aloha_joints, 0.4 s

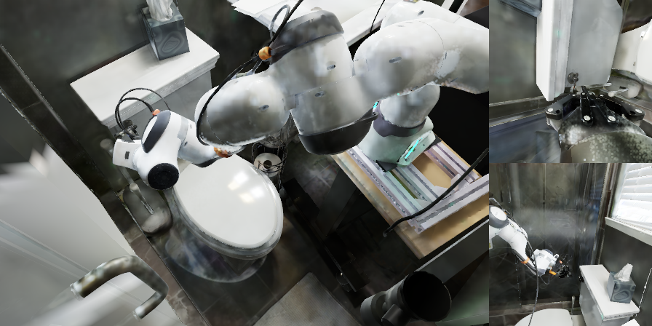R joints 13 69 -44 -93 -50 157 30, 611 -401 367, 6 -83 -55, -22 53 -82, 0. Camera 601 274 1161, -26 -46 -85, -87 48 0
[0.225, 1.206, -0.762, -1.630, -0.868, 2.742, 0.526, 0.00]

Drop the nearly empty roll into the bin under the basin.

[0.109, 1.019, -0.569, -1.738, -0.740, 2.575, 0.220, 0.00]
